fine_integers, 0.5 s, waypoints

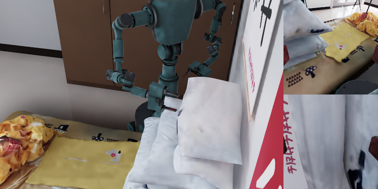R 670 -411 693, 81 58 -6, -3 -6 -100, 86. L 276 19 500, 13 -94 -32, -98 -17 8, 86. Base. Head -25 43. Camera 1665 -1212 1610, -71 42 -56, 51 86 0
66968,-41122,69295,-15099,7416,-7519,8600,27637,1861,50007,16044,-12790,10727,8581,0,0,0,-4367,7492

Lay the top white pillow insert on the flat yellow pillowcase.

72692,-37352,69209,-14949,7469,-7692,8600,27640,1845,50012,16035,-12789,10727,8583,4,4,-8,-4361,7493
